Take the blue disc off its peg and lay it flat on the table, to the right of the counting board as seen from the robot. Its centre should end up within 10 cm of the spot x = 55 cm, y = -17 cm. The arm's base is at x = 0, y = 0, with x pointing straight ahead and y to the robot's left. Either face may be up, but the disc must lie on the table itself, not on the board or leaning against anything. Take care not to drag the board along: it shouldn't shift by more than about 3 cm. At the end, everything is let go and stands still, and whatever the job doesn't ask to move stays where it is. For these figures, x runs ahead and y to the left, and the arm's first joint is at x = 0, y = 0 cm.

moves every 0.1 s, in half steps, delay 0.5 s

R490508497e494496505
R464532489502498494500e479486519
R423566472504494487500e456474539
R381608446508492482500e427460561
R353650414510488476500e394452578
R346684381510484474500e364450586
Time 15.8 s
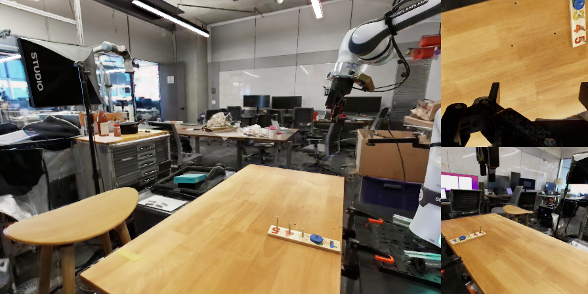C512 R612525471477597493435479427084e698442380

R391644407506488481500e389464566
R406654385505486485500e377472560
R422660360506484487500e369480551
R436676321505480489500e356488545
R459634357502486492500e387494532
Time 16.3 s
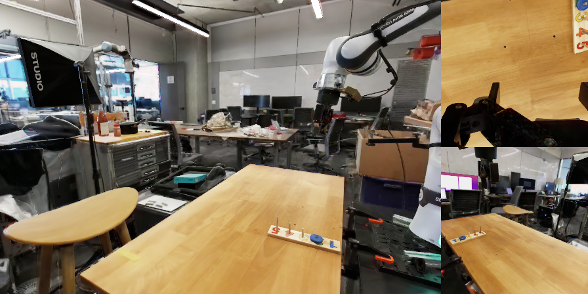C512 R596539461485599497438488422084e690438386

R481628354500486494500e388502524
R495612367497486495500e395508515
R507602370497488495500e404510512
R510580394497492497500e422510507
R507548437e450508505
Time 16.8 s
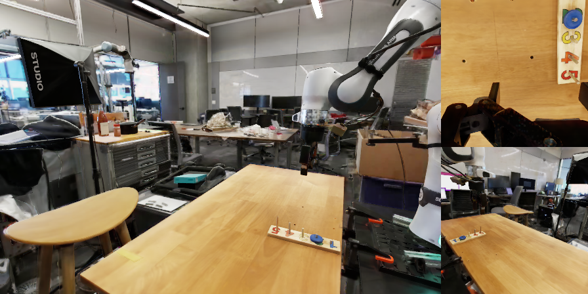C512 R580569435496600501449499414084e668433396

R500522475
R495506494
R494500500
R494500500
R494500500
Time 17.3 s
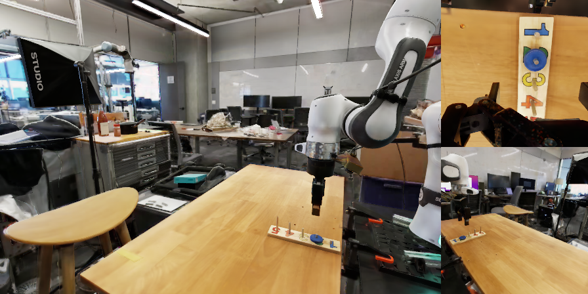C512 R580588410501600501458501409084e652434399

hold
hold
hold
hold
hold
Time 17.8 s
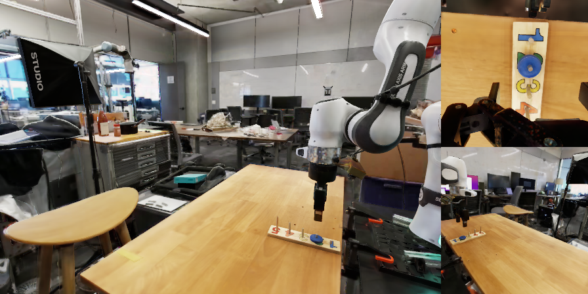C512 R580590409501600500458500409084e649434399

R502528501
R504554501
R506572502
R508578502
R506572502
R499550502
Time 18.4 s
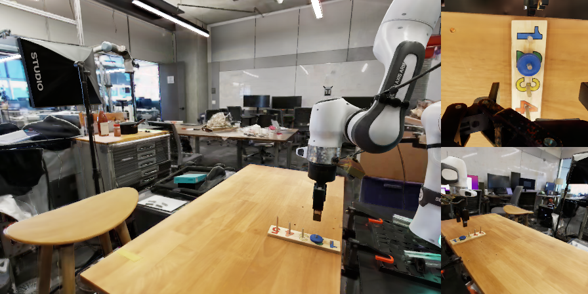C512 R580590409500600500457500410084e648435399

R494538500
R489530501
R489526501
R489526501
R492524500
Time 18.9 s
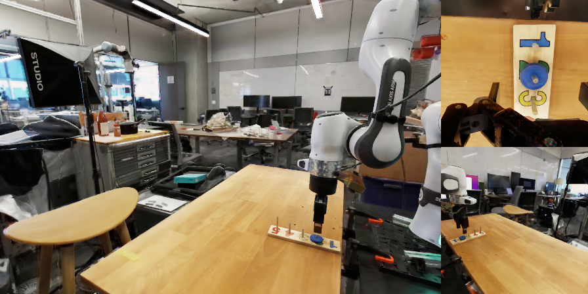C512 R582601409500600500456499410084e637438404

R492524500
R492524500
R492520500
R491514501
R491508501
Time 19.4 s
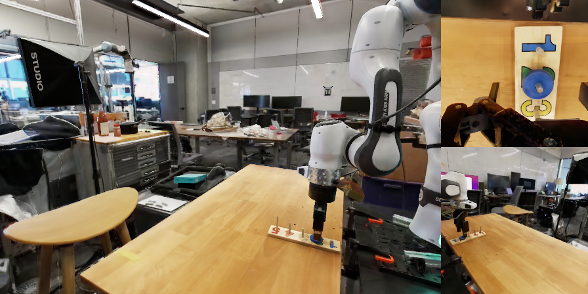C512 R582606409500600499455499410084e629441405

R491504501
R492500500
R492500500
R494500500
hold
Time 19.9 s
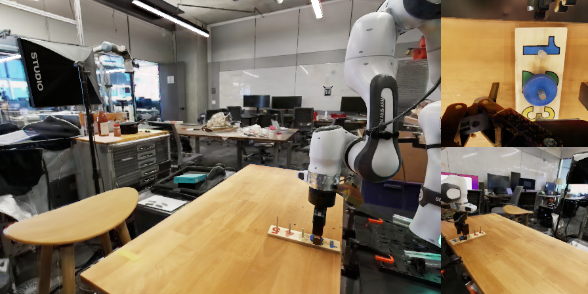C512 R582610409500600499455500411084e625444406

hold
hold
hold
hold
hold
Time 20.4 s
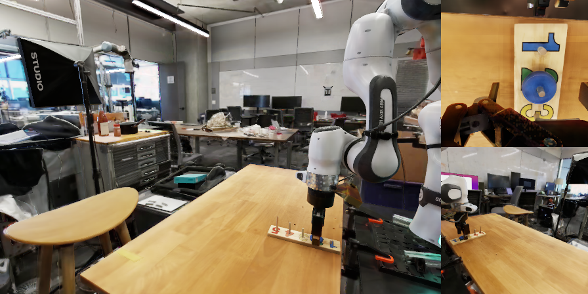C512 R581610409500600500457500410084e624444406

R501498498500500500460
R501498498500500500460
R501498498500500500460
R501498498500500500460
R500498500500500500460
R500498500500500500460
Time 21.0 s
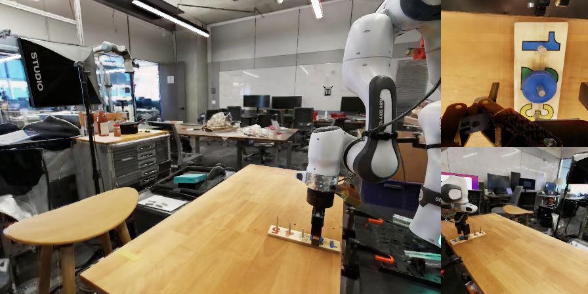C512 R580610409500600500457500410082e624444406

R504492499500500500460
R509488499501500498463
R509480499501500498463
R509470499500500500463
R507456498
